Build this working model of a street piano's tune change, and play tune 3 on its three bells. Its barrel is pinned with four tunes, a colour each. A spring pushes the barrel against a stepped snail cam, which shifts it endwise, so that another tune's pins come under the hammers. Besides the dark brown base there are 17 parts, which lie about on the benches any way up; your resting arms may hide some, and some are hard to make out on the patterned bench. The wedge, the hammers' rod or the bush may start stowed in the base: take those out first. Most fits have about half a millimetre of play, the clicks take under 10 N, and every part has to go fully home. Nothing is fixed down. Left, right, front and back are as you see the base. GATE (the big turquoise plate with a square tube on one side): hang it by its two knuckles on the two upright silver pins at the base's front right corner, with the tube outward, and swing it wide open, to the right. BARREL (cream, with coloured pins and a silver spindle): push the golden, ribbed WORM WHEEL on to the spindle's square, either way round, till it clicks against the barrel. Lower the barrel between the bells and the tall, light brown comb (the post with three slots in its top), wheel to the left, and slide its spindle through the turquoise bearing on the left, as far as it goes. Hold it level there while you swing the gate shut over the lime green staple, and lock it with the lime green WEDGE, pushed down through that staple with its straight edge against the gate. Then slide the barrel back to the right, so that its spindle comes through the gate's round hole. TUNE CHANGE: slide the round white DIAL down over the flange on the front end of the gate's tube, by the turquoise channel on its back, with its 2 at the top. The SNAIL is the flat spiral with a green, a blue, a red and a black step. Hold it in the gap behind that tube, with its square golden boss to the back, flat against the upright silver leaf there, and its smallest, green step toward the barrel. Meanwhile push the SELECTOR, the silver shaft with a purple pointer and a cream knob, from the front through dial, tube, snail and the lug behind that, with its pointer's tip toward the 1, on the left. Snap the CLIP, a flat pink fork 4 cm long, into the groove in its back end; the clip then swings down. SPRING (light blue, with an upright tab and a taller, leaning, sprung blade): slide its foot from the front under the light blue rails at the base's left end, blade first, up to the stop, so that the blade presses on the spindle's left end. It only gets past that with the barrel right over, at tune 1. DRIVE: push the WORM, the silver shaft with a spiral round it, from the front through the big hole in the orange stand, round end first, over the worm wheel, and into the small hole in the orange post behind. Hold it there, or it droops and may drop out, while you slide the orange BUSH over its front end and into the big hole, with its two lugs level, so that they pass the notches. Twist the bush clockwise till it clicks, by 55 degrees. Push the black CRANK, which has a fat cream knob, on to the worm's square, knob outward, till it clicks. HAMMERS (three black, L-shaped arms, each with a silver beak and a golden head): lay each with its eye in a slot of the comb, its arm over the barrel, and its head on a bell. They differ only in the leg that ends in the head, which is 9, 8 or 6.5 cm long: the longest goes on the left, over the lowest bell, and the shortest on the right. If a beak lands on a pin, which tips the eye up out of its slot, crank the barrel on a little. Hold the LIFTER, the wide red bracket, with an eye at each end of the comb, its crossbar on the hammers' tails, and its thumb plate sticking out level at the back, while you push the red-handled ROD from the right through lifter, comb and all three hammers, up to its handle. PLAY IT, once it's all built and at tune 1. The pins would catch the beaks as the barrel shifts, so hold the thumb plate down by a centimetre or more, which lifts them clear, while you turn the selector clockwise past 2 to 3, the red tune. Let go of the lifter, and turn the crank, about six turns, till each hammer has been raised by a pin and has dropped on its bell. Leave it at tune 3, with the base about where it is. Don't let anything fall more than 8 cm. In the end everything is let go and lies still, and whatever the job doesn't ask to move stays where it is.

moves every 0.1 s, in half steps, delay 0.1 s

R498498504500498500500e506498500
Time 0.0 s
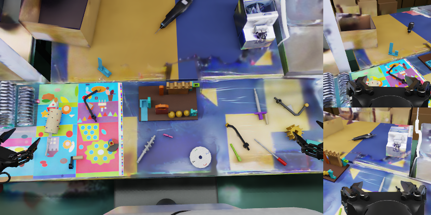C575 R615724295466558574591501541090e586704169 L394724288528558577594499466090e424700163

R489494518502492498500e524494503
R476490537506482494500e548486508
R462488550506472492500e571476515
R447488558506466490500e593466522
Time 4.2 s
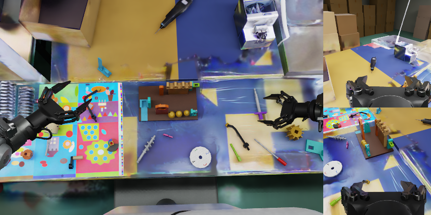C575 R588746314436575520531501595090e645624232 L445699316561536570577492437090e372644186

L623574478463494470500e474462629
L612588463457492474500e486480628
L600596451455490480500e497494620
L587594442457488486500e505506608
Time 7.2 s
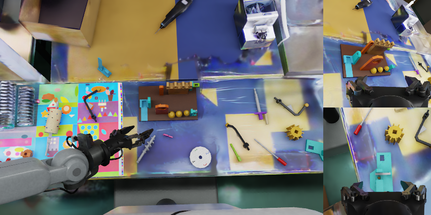C575 R669763277476597506524500597090e647636209 L486737295562559552577441477090e369641235

R508500492
R502500496
R502500496
R502500496
hold
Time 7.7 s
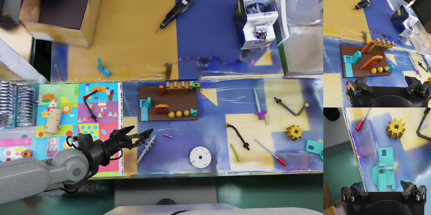C575 R672763275477597506525500597090e647636208 L486737295562559552577441477090e369641235

hold
hold
hold
R500500502500500500460
R500500502500500500460
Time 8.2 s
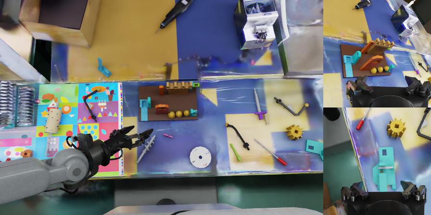C575 R672763275477597506525500597084e647636207 L486737295562559552577441477090e369641235

R500500500500500500461
R500500500500500500480
R500500500500500500491
hold
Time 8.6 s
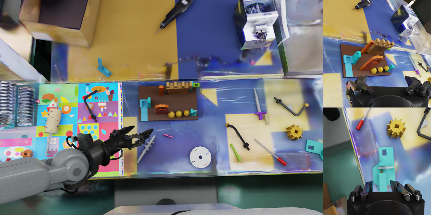C575 R672763275477597506525500597041e647636208 L486737295562559552577441477090e369641235

hold
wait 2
R496522504500498498500
R492538508
R488542503500496500500
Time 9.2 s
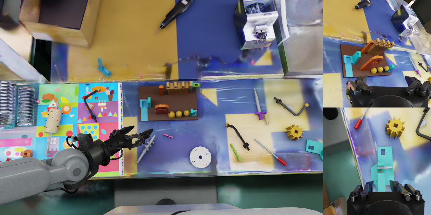C575 R672765276477597507525499597040e647636209 L486737295562559552577441477090e369641235

R492536500
R494530496
R494524498
R496518498
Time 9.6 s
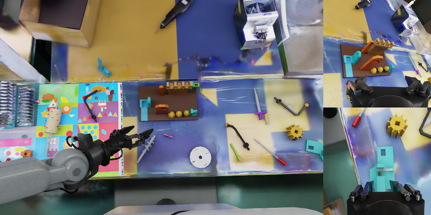C575 R670771277477597507524499597040e647636215 L486737295562559552577441477090e369641235

R496514496
R498514496
R496512498
R496512498
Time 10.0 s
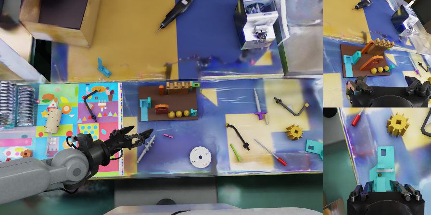C575 R669774277477597507523499597040e647636217 L486737295562559552577441477090e369641235

R496512498
R498512498
R500508498498498500460
R500504498498498500460
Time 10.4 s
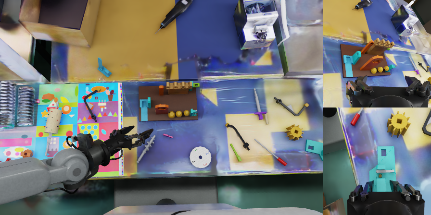C575 R669776277477597506523499597034e647636219 L486737295562559552577441477090e369641235

R498502498500500500472
R498502496500500500481
R498502496500500500480
R498502498500500500480
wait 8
R498502496
hold
hold
hold
hold
R498476498 L530500501500500500460
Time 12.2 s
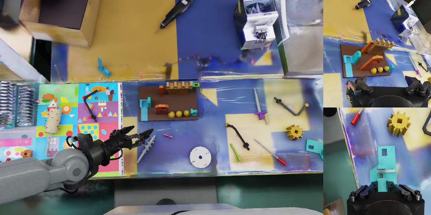C575 R669776277477597506523499597020e647636219 L486737295562559552577441477090e370641237

R498450498 L560500501500500500460
R500450508 L560496497500504498460
R483450511502508504490 L552498496498502498471e536496584
R468442509498512506490 L554500500500500500483e549494600
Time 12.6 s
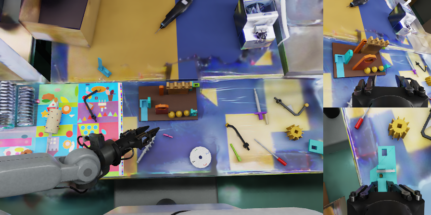C575 R668768276477597504523501597020e647636211 L495737295562559552577440477042e374644247

R463440516502510508490 L556500499502504502493
R457446516502512508490 L532500497
R451448514498516508490 L512500499
R443446515498516510490 L502500500e513484523
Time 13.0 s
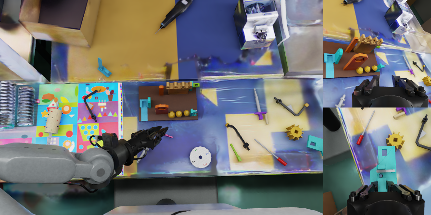C575 R660758277473596504532505595020e646637203 L503737295562560551577441477030e381643261

R461464512500510508490 Le515480525
R461466510500510508490
R452458510498514508490
R443450515498514510490
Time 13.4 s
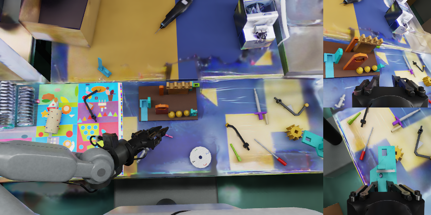C575 R651750279468595504541510591020e646637198 L504737295562560551577441477030e382642263

R461466510500510508490
R459474510500512508490 Le509486514
R444472509496518510490e498486490 Le509488514
R431466513495518512490e498484492
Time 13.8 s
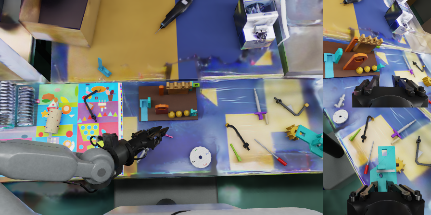C575 R641743281462592505549515586020e645638195 L504737295562560551577440477030e383641264

R456480504496510506490
R456490504496512506490
R440492509494518510490
R426490509493518514490
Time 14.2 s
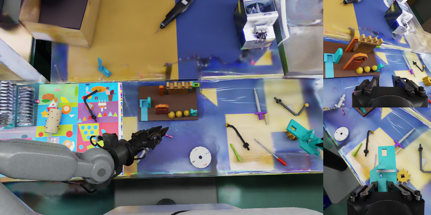C575 R630739283457590506558522579020e645636194 L504737295562560551577441477030e383641265

R454494506498510508490
R454498506498512508490
R440498509493520512490e500492502
R426498509493520514490e502490504
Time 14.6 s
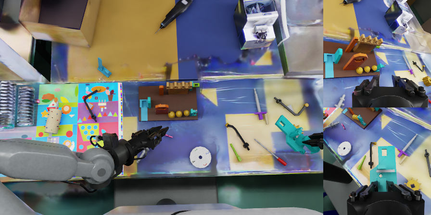C575 R618738285452587509565529570020e644636193 L504737295562560551577441477030e384640265

R454502502496510506490
R452502502496510508490
R438500509493518512490
R424498509493518512490
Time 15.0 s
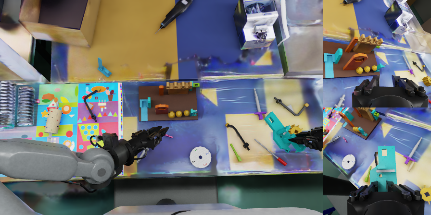C575 R607738286447584512571536561020e645635194 L504737295562560551577441477030e384640265

R450498506496510508490
R450498506496510508490e503486512
R439500511494518510490e503482516
R422502502491518514490
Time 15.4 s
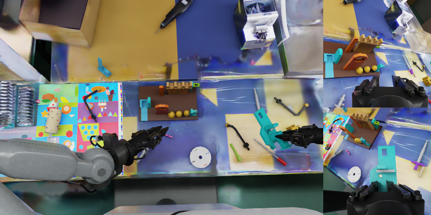C575 R596738289443581515575543550020e645635194 L504737295562560551577441477030e384640265

R452502500496510508490
R452500502496510508490
R437498511493518512490e503490518
R420498508493518514490e505488526
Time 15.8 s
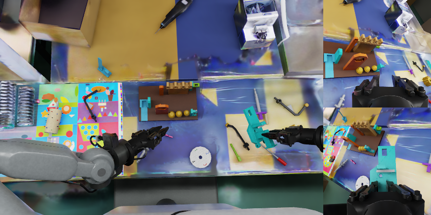C575 R584738290439577519577551539020e645634196 L504737295562560551577441477030e384640265

R450502500494508506490
R450500498494508508490
R438500509495518512490
R420500506493518514490
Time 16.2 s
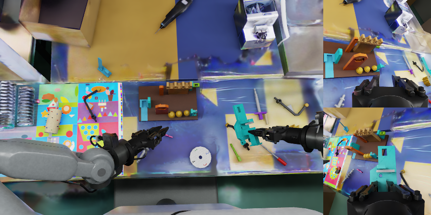C575 R573738292437574523577557528020e646633200 L504737295562560551577441477030e384640265

R448498500494510508490e503494524
R448498502496510508490e505494528
R438504507494516510490
R420504502491516514490
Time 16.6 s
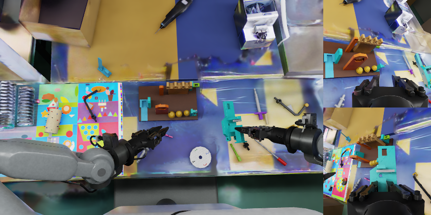C575 R562738295435570529576563517020e647632204 L504737295562560551577441477030e384640265

R446502498494510510490
R446506496494510508490
R438508507494518510490
R418506500491516514490
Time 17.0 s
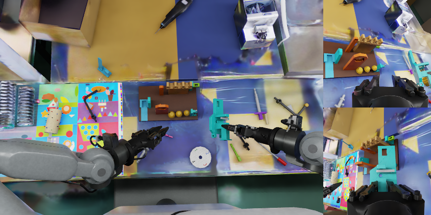C575 R551738297434567534572569505020e647634211 L504737295562560551577441477030e384640265

R444506493494508510490
R444510493494508508490
R436512505494518510490
R422512498493514514490
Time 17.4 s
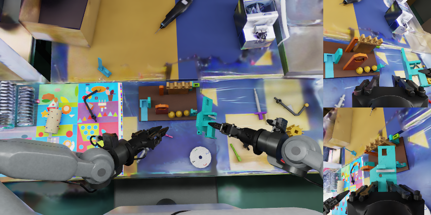C575 R539740299434564540567574494020e647636221 L504737295562560551577441477030e384640265

R442512491494508510490
R452510492494506508490
R456508498494508506490
R458508496496506506490
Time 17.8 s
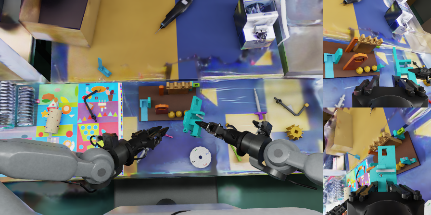C575 R529742300434561544562577485020e646640232 L504737295562560551577441477030e384640265

R462506494498506506490
R470506495496504506490
R474504493496502504490
R482502499498504502490
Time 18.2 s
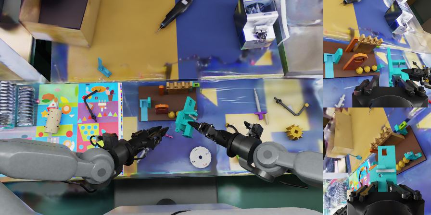C575 R523743300434560545558579481020e644643239 L504737295562560551577441477030e384640265

R484502499
R484500499500502504490
R486500499
R488502499498502502490
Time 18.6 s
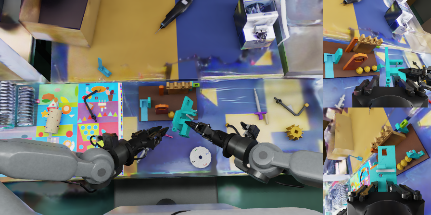C575 R521743300434559547556580479020e643645242 L504737295562560551577441477030e384640265

R488502501
R492500502
R496500500
hold
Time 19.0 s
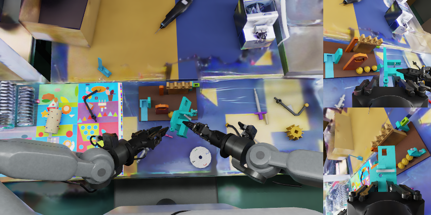C575 R519744300434559546556580478020e642646244 L504737295562560551577441477030e384641265

hold
L512512511
L521520517498498500500
L521520517
L517518513
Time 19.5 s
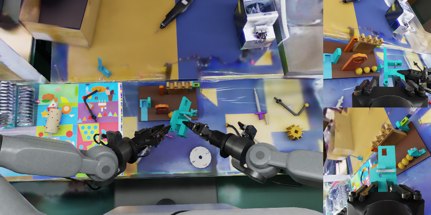C575 R519744300434559546556580478020e642646244 L506740297561560551577440477030e387642268

L514516511
L512512509
L508508506e517498519
L508506506e515496517
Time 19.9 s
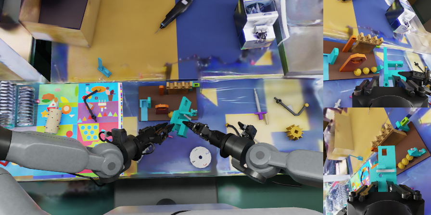C575 R519744300434559546556580478020e642646244 L509742299561560552577440478030e390645272

L506506506
L506506506
L508506504
L508506504
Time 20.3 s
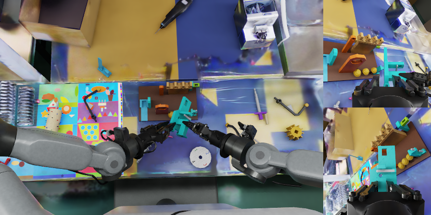C575 R519744300434559546556580478020e642646244 L510744300561560552577441478030e392645274

L506506504
L502502500500500500470
L502500498500500500470
L502500498498500500482
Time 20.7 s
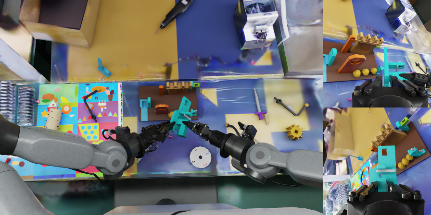C575 R519744300434559546556580478020e642646244 L511744301561560552577441477014e393645275

L500502500498500500491
L500500500500500500491
L500500500500500500491
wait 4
R500500500500500500514
R500500500500500500510
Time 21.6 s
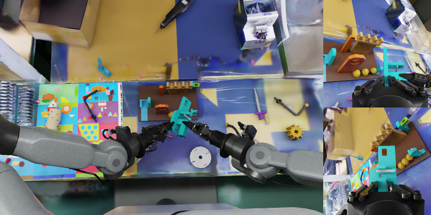C575 R519744300434559546556580478020e642646244 L511744301561560551577440478010e393645275

R500500500500500500508
hold
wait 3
R512488491
R527476481
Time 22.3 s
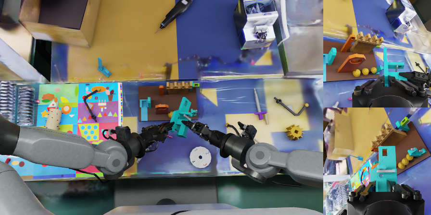C575 R519743300434559546556580478029e642645243 L511745301561560551577440478010e393645275

R537472478
R541474478
R546488492508492494500
R556504509517480487500
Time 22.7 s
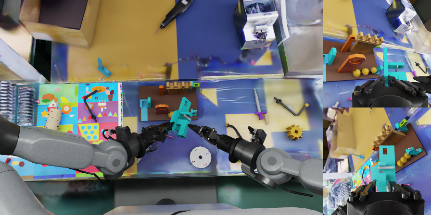C575 R524738295433558545556580481029e646640232 L511745301561560551577440478010e393645275

R563514519521476483500
R563510523521478485500
R555508521517482487500 L511490525506508502491e515478519
R547508518515484489500 L524480551510518506491e527460529
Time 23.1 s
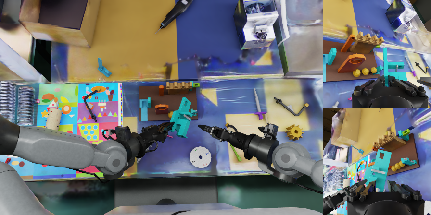C575 R534740297430559540566575503029e647637224 L512744301562560551577441477010e394645275

R539506516514484491500 L527476569512520509491
R528504511508492492500 L514484547508510506491
R530504511508490492500 L516484545510512506491
R536506510514482491500 L528486551512522509491
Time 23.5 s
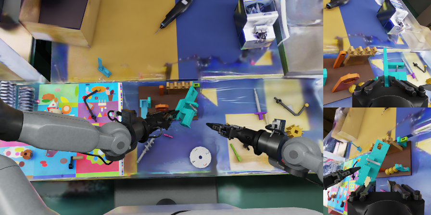C575 R541741298430560538569570516029e647636221 L516741311564560547576446465010e398638280

R541508516514486491500 L527480561514518507491
R545508514515484489500 L529488557516520511491
R551508514519476485500 L538494554515528513491
R557510519521476485500 L542492550517530513491
